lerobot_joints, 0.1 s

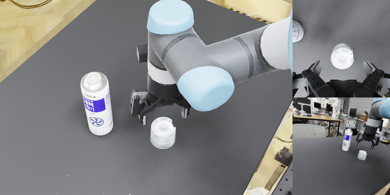R joints -208 -79 130 -141 -90 13, 437 -81 89, 0 0 -100, -65 -76 0, 85. Camera 157 344 800, 38 -49 -78, -79 -61 0
{"j1.pos": -208.1, "j2.pos": -79.5, "j3.pos": 130.5, "j4.pos": -140.9, "j5.pos": -89.8, "j6.pos": 12.6, "grip.pos": 100}

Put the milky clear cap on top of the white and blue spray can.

{"j1.pos": -208.2, "j2.pos": -78.8, "j3.pos": 130.8, "j4.pos": -141.8, "j5.pos": -89.8, "j6.pos": 12.5, "grip.pos": 100}
